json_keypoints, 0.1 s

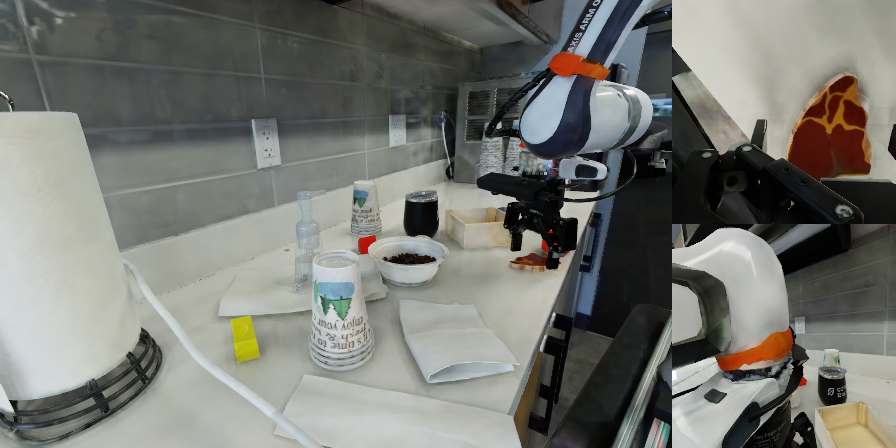R 285 -116 16, 0 0 -100, 90 -43 0, 88. Camera 44 558 302, 76 -58 -30, -62 -79 -6
{"arm": {"points": [284.3, -115.3, 136.4, 236.1, -92.8, 16.1, 333.3, -138.8, 16.6]}}

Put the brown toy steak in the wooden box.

{"arm": {"points": [288.8, -118.7, 132.0, 257.7, -104.7, 12.0, 319.3, -132.5, 11.9]}}
